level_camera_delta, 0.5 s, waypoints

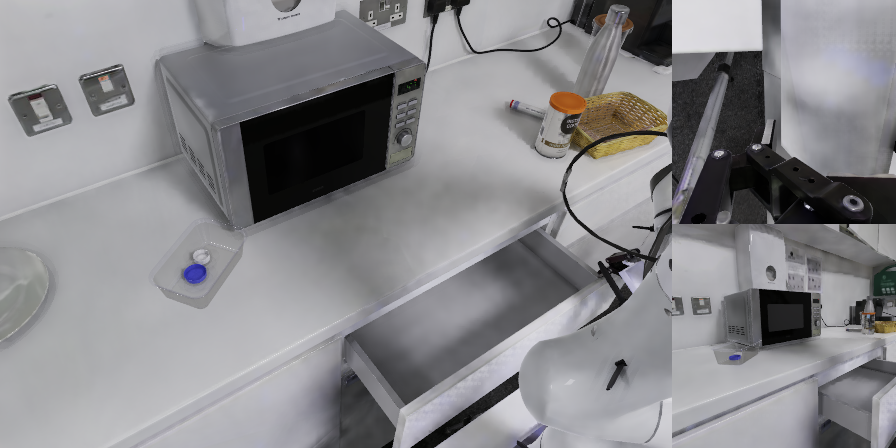R 552 824 621, -24 89 39, -48 -46 75, 88. Camera 741, 0 71 70, 100 0 0

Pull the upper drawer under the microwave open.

R504507493497500499500
